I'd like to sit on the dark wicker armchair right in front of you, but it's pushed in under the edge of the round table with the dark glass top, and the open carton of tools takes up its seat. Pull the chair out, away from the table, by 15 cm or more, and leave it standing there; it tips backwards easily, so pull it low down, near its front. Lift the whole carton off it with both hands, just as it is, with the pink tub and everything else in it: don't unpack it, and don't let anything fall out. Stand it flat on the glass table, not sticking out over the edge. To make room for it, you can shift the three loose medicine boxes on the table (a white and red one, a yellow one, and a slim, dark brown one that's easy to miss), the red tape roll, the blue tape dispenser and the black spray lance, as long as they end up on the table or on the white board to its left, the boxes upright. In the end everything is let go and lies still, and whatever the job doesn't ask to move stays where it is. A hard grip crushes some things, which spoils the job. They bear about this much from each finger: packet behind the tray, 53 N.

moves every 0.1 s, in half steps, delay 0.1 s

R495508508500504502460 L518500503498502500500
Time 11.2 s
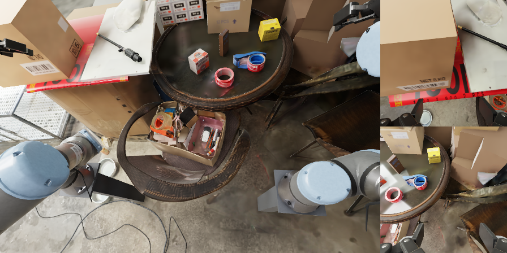C562 R593602368504587550600500492087 L326603390503587549600502490087

R493516517498508502460 L536500505498504502500
R485530531496516504460 L573500510496508502500
R480540545496522506490 L603498515494512503500
R475552556493528507468 L641498522492516505500
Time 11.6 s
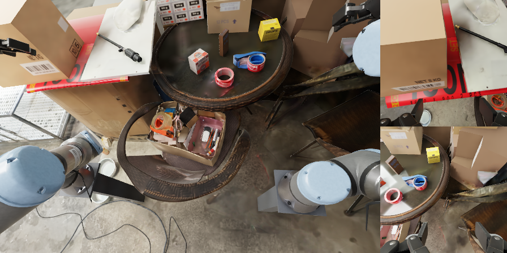C562 R593604369504587549599501489070 L330603390504588548599502489087

R470560566491532507482 L669498524492520505500
R465572577491538509500 L688498528490522505500
R461582587489544511500 L700498529490524505500
R456588595489548511500 L706500529489524507500
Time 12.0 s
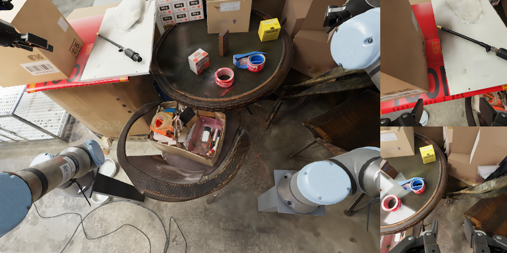C562 R589611377508589545597504476045 L348603393506590544598503481087

R454592598489550513500 L710502532489524507500
R453594600489550513500 L710510536487524507500
R453594602489550513500 L709518540487524507500
R453594602489552513500 L707532547487526507500
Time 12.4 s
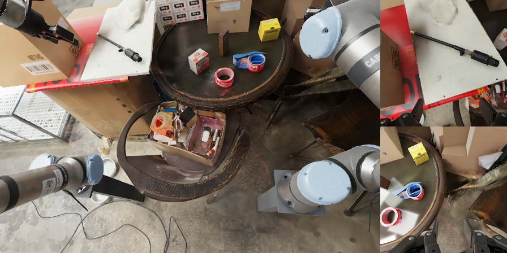C562 R584622388511592539590507456045 L373604397508592539596504471087

R453594602489552513500 L702544553487526507500
R453596602489552513500 L696560561487526507500
R451596604487552513500 L689572566487526507500
R451596604487552513500 L681588573487526507500
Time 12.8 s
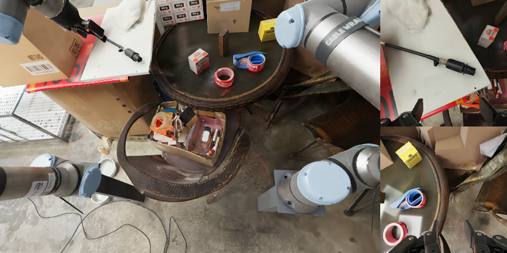C562 R579633401514594531578509438045 L397609404509594532592505461087

R451596604487552513500 L672600579487526507500
R451596604489552513500 L664610584487526507500
R451596602489552513500 L655618587488524505500
R451596602489552513500 L651622589488524505500
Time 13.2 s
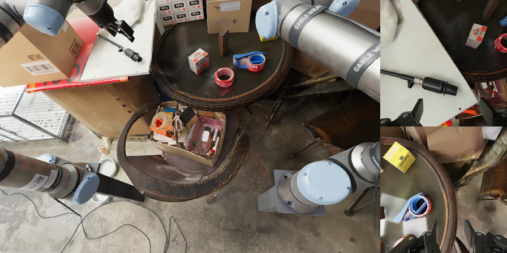C562 R573644413515596523562509422045 L418620413509596526587505451087

R451596602489552513500 L647626591488524505500
R451596602487552513500 L647626593488524505500
R453596604487552513500 L647628593488526505500
R453596602487550513500 L645628592488526505500
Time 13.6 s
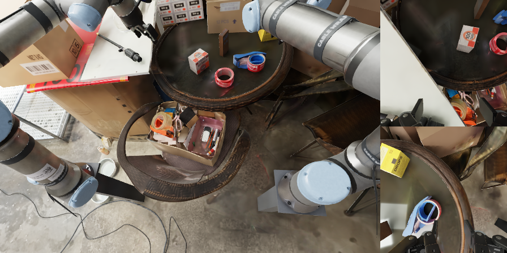C562 R567656425513598515543508410045 L435635424509598520581504442087

R453598602487550513500 L645628592487526507500
R453598600489550513500 L645630590487524507500
R453600600489550513500 L645630590487524507500
R460600589489546511500 L643632590487524507500
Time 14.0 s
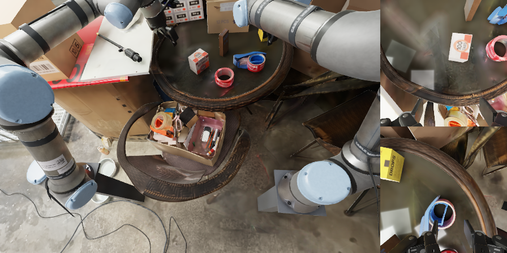C562 R561667437510599507523505403045 L452650435509599514575503434087

R465598579491540509500 L641634588488524505500
R473594564491532507500 L626632579490522505500
R478588552494526505500 L611632567492518503500
R485578537496518506500 L580618549494514503500
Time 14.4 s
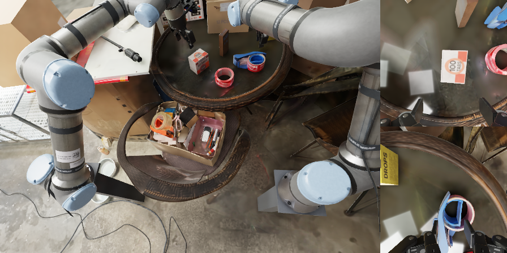C562 R557679447507600502506501400045 L469666446507599508568501427087

R492568525498514504500 L555606533496510502500
R497548516498508502500 L535574519498506502500
R499532510 L519548510
R500518506 L512526505
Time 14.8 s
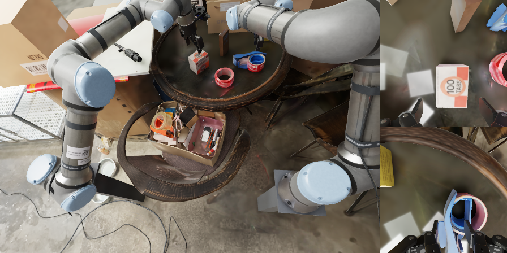C562 R555687450506600500500500400045 L476678451506600505565500424087

R500510504 L506514502
R500506502 L504506502
L502504502
hold
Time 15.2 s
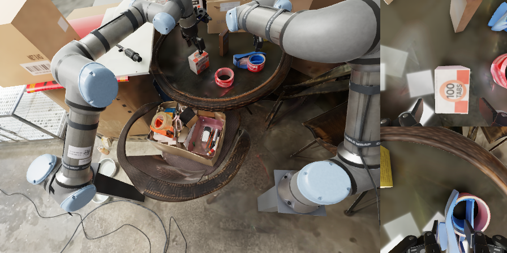C562 R555689451506600499499499400045 L477681451506600505564500423087

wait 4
L500500498
R500502500 L502502498
R500504500 L502504498
R500506500 L502506498
R502508500 L502508498
R502510498 L502510498498498500500
R502512498 L502512498
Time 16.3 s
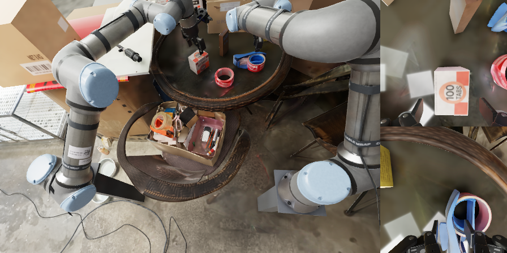C562 R555689451505600500499500400045 L478681451506600506564500423087

R502512498 L502512498
R502510498 L502510498
R502510498 L502508498
R502510498 L502508498
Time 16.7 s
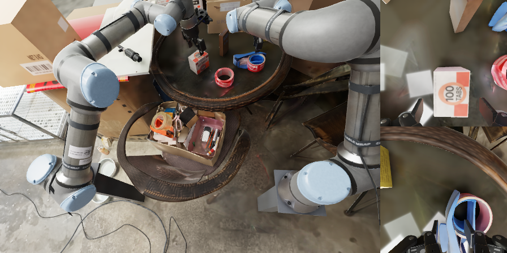C562 R555690451505600500499500400045 L478682451506600505564500424087

R502512498500498500500 L502508498
R502512498 L502510498500498500500
R502512498 L502510496
R502512498 L502512496
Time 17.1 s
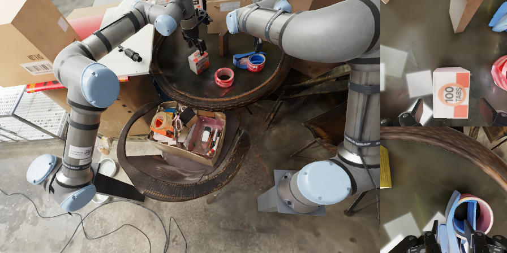C562 R555691451505600500499500400045 L478683451506600505565500424087

R500512498 L502512496
R500512498 L502512496
R500512498 L500512498
R502510498 L500512498
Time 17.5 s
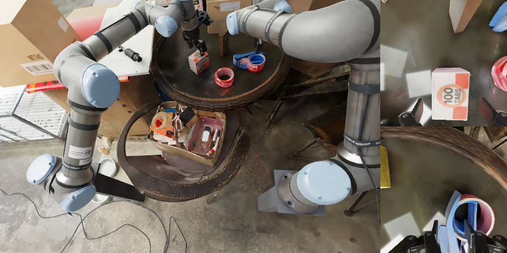C562 R556692451505600500500500400045 L479684451506600505565500424087

R502510498 L500510498
R502510498 L500510498500498500500
R502510498 L500510498
R500510498 L500510498
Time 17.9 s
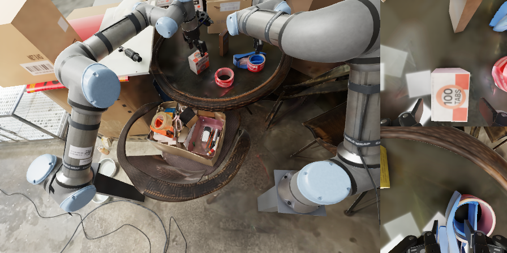C562 R556693451505600500500500400045 L479685451506600505565500424087

R500510498 L500510498
R500510498 L500510498
R500512498 L500510498
R500512498 L500512498
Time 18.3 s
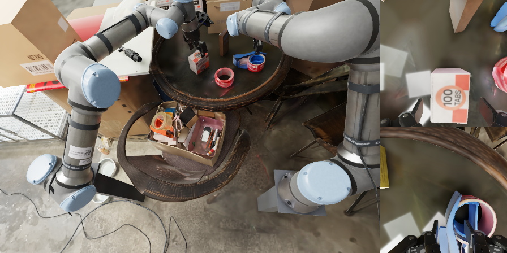C562 R556693451505600500500500400045 L479686451507600506566500425087

R500512498 L500512500
R502512498 L500512500
R502512498 L500512500
R502512498 L500512498
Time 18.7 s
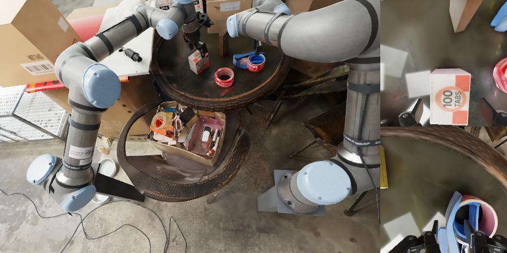C562 R556694451505600500500500400045 L479687451507600506566500425087

R502512498 L500512498
R500512498 L498512498
R500510498 L498512498
R500510498 L498512498
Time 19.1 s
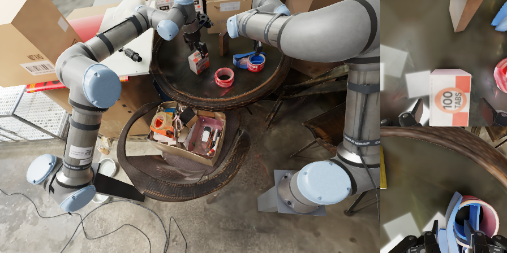C562 R556695451505600500500500400045 L479688451507600506566500425087

R500510498 L500512500
R500512498 L500512500
R500512498 L500512500
R502512498 L500510500
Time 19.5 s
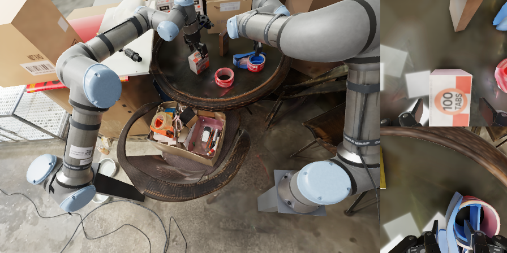C562 R556696451505600500500500400045 L479689451507600506566500425087

R502512498 L500510500
R502512498 L500510498
R502512498 L500512498
R500512498 L500512498
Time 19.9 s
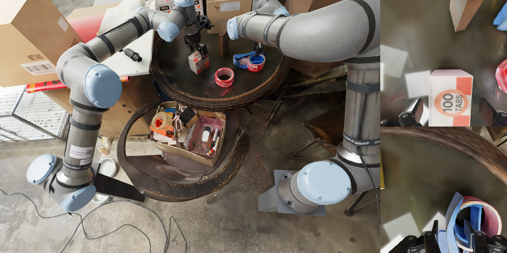C562 R556697451505600500500500400045 L479690451507600506566500425087

R500512498 L500512498
R500512498 L500512498
R500510498 L500512498
R500510498 L498512498
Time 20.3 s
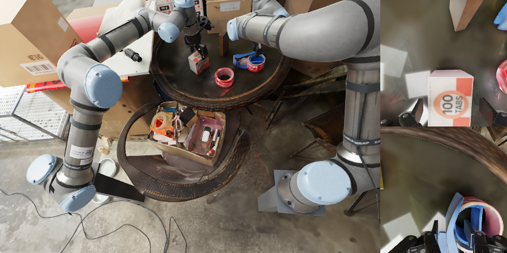C562 R556698451505600500500500400045 L480691451507600506566500425087

R500510498 L498512500
R502510498 L498512500
R502512498 L498512500
R502512498 L500512500
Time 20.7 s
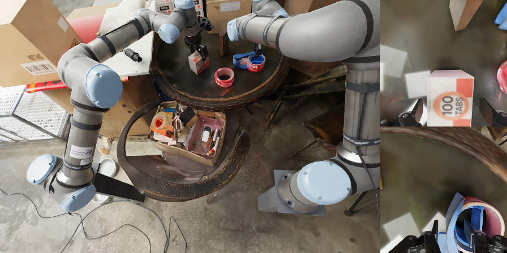C562 R556699451505600500500500400045 L480692451507600506566500425087

R502512498 L500510500
R500512500 L500510500
R500512500 L498510500
R500512498 L500510500
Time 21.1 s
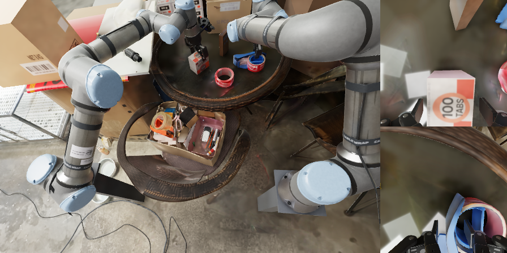C562 R556700451505600500500500400045 L480693451506600506566500425087

R500510498 L500510500
R500510498 L498512498
R500510498 L498512498
R500512498 L498512498
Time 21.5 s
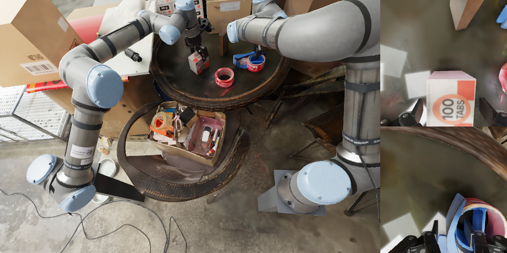C562 R556701451505600500500500400045 L480693451507600506566500425087

R502512498 L498512498
R502512498 L500512500
R502512498 L500512500
R502512498 L500512500
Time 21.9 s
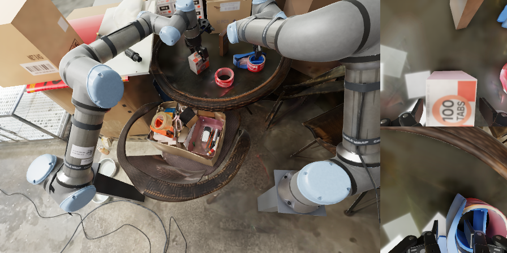C562 R556702451505600500500500400045 L480695451507600506566500425087

R500512498 L500512500
R500512498 L500510500
R500510498 L500508500
R500508498 L500508498
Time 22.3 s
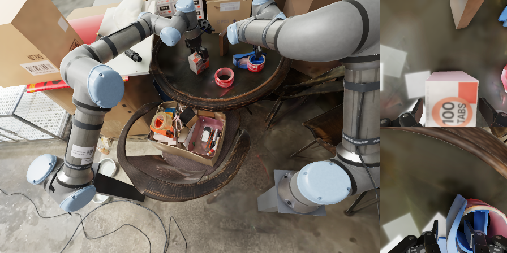C562 R556703451505600500500500400045 L480696451507600506566500425087

R500506498 L498506498
R500504498 L498504498
hold
hold
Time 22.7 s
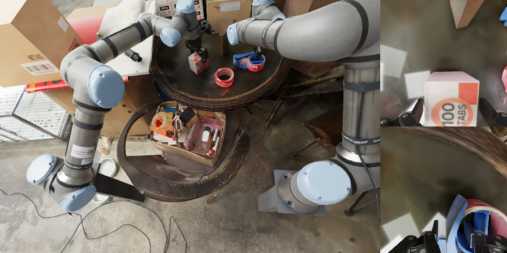C562 R556704451505600500500500400045 L480696451506600506566500425087

hold
hold
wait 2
R500498500502498502460 L500498502500500498460
R500498500502498502460 L500498502500500498460
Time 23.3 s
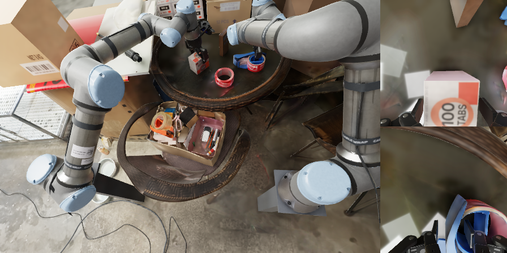C562 R556704451505600500500500400045 L480697451506600505566500425087

R500498500502498502460 L500498500500500498460
L500496502
R502496502500500500465 L500496502500500500460
R502496502500500500479 L500498500500500500460
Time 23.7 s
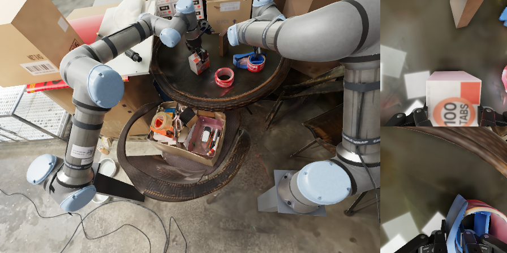C562 R556704451505600500501500400019 L480696451507600505566499425063

R502482502500500500482 L500480500500500500460
R500466502500500500482 L500462500500498500460
R504450504500486500482 L494422501500494500460
R505438506500474500490 L488386501500492500490
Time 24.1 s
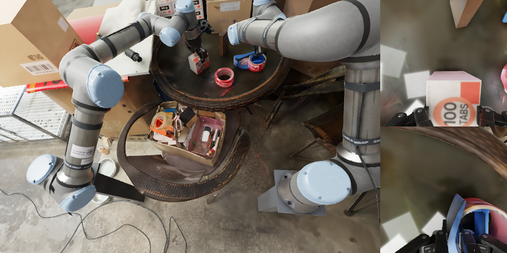C562 R556703451505600500501500400017 L480695451507600505566499425062

R511442509500454500490 L470350501500482500490
R515448511500438498490 L454324500500474500490
R519462516500424498490 L442306501500466500490
R521474516500414498490 L434296500500460500490
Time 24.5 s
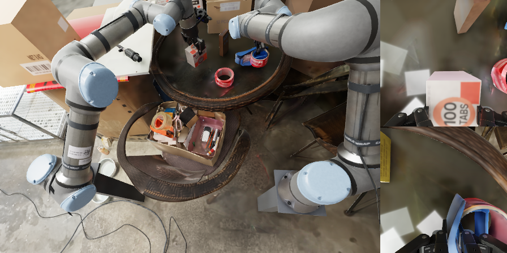C562 R558696452504600501518500402017 L477679451507600505570499429062

R523484518500408498490 L426292502500458502490
R525492518500404500490 L418292501500456502490
R524496520502402500490 L402300500500454502490
R524498520502400500490 L388308501500452500490
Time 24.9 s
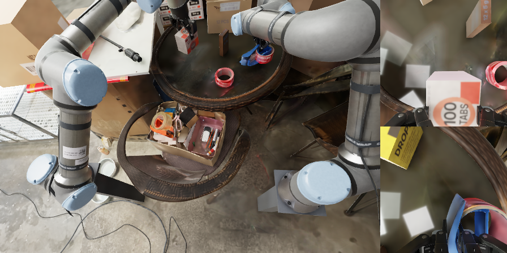C562 R560694453504600503552500415017 L468654451505600506581499442062

R524500520502400500490 L361332500500450500490
R524502520500400500490 L341352501500448500490
R524504520500400500490 L319390501500448500490
R522506520500400498490 L301426499500450500490
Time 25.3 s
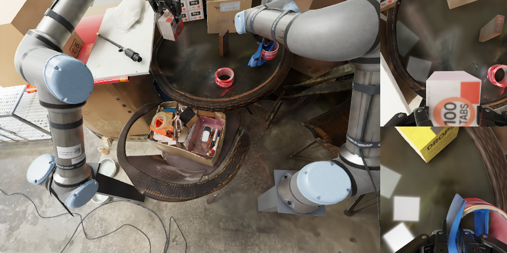C562 R563693456502600505583501444017 L453633452504600507592499460062

R523516518500406498490 L291456499500452500490
R521524516500412498490 L285478500500454500490
R517536513500428500490 L304506498500460500490
R513546511500442500490 L326530497500464502490
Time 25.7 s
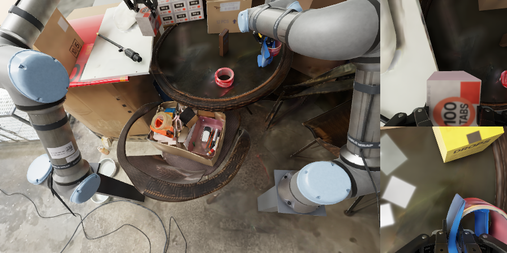C562 R566694458501600506598500480017 L428626452503600508598499479062

R507552509500460500490 L378550498500476502490
R503556506500476500490 L422562497500484502490
R502552502498486500490 L458558498500492500490
R502546500498494500490 L478552498
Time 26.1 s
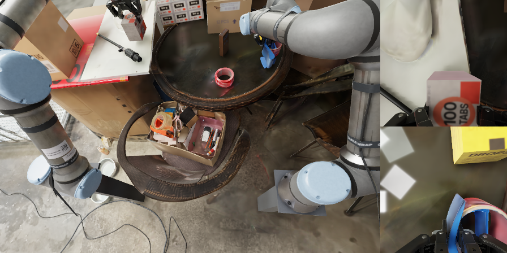C562 R567699459499600506600501499017 L412631452501600508600500491062

R500534498 L490536499
R500524498 L496524500
R500518498 L498512500
R500512498 L500506500
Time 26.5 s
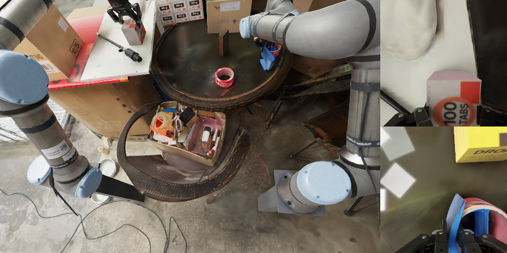C562 R568702459499600506600501501017 L410636452501600508600499492062

R500510498
R500508500
R500506500
hold
